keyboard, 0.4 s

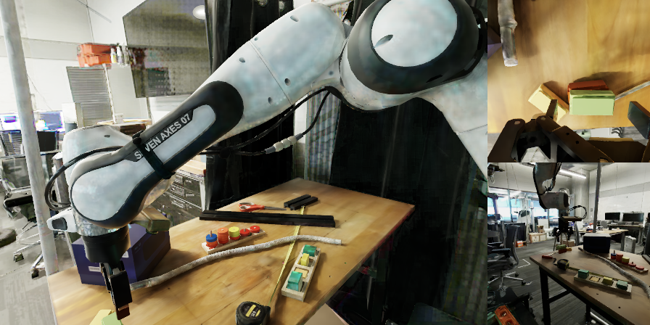R -264 381 423, 0 100 0, 61 1 -79, 78. Camera 471, -1 25 97, 100 5 0

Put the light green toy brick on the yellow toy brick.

> a5 f3 s10 x1
